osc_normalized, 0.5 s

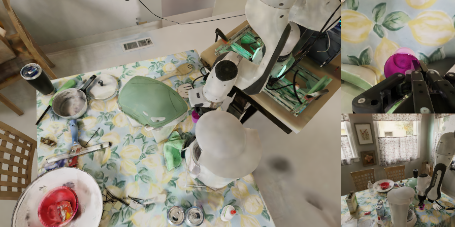R 421 -13 96, 5 -7 -100, -23 97 -8, 5. Camera 808 215 962, -30 -34 -89, -76 65 1

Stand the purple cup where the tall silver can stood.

[0.005, 0.000, -0.128, 0.000, 0.000, 0.000, 0.99]
